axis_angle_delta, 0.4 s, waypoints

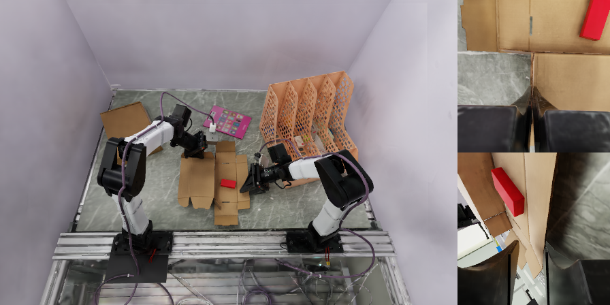R 199 -61 27, -2 81 -59, 0 -59 -81, 31. L 327 108 75, 1 -68 -73, -100 -2 1, 1. Camera -186 43 943, 52 -4 -85, -1 -100 4

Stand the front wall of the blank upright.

right position: -0.1 0.1 -0.2; rotation: -0.92 -0.27 0.28 0.9; gripper: 0.0
left position: 0.0 0.0 0.0; rotation: 0.36 -0.08 -0.93 0.1; gripper: 0.0
